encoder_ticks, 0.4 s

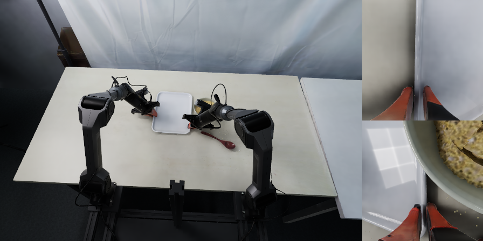R joints 24 119 -64 55 30 -19, 352 -38 18, 15 49 -86, 0 -87 -50, 8. L joints -6 127 -78 -44 50 25, 408 155 17, 5 -52 -86, 0 -86 52, 9. Camera -195 -21 931, 53 3 -85, 7 -100 1
2324,3402,1315,2675,2389,1832,8,1982,3493,1159,1546,2619,2336,9

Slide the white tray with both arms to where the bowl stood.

2353,3367,1311,2620,2392,1917,1,1977,3440,1196,1554,2623,2327,2
